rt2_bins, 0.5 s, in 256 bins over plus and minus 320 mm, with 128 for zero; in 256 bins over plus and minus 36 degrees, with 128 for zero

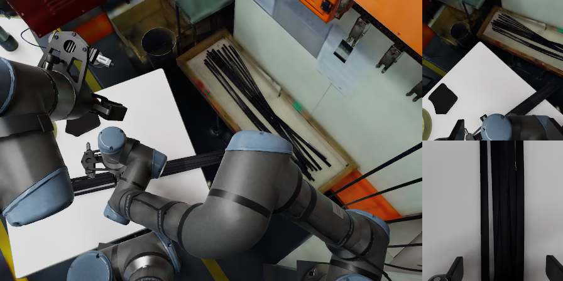R 319 391 578, -7 25 -97, 96 28 0, 87. L 353 269 1076, 45 1 -89, -30 -94 -16, 88. Camera 75 -6 1607, 36 7 -93, 8 -100 -4

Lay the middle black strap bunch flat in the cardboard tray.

0 128 128 126 127 128 128 35 128 128 128 128 128 128 0
